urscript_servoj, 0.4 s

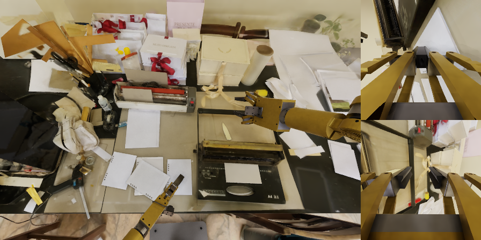R joints -16 56 31 -94 44 89 -27, 631 -222 206, 64 13 -76, 77 -7 64, 43. L joints 70 80 -11 -98 32 63 22, 393 8 25, 67 -54 -51, -40 32 -86, 0. Camera 306 34 703, 47 -5 -88, -4 -100 4
servoj([-0.2707, 0.9803, 0.5452, -1.6368, 0.7623, 1.5539, -0.4674]) # right
rq_move(136) # right
servoj([1.2276, 1.4017, -0.1865, -1.7029, 0.5543, 1.0910, 0.3817]) # left
rq_move(255) # left

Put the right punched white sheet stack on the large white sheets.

rq_move(130) # right
servoj([1.2286, 1.3932, -0.1877, -1.6926, 0.5557, 1.0680, 0.3718]) # left
